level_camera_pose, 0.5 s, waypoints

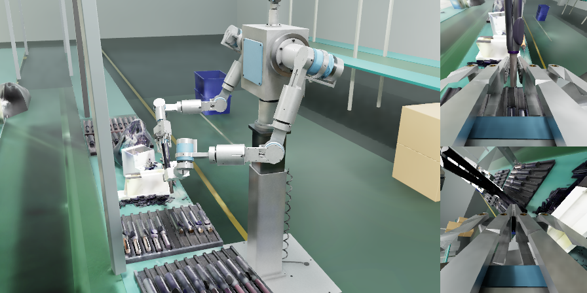R -245 739 1832, 16 54 -83, -67 68 31, 0. L -210 761 1687, -25 51 83, 95 -1 30, 15. Base. Camera 920, 0 34 94, 100 0 0
R439685708516554417433568531000 L448690672475551583595499530015 B500500500

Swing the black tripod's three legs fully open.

R439688708516553417433568531000 L447690672475550583595499530000
